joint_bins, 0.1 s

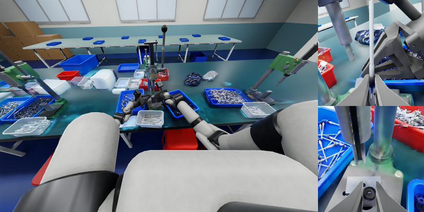R joints -11 3 -31 -97 9 37 -6, 629 92 122, 71 56 -42, 62 -78 0, 14. L joints 3 40 -9 -102 25 -19 -38, 572 140 152, 63 -78 3, -75 -62 -23, 6. Torso joints 601. Base. Camera 65 58 574, 69 1 -72, 1 -100 -1

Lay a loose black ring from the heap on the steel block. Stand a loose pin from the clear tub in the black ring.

128 128 128 128 128 128 128 26 128 128 128 128 128 128 128 6 128 128 128 128
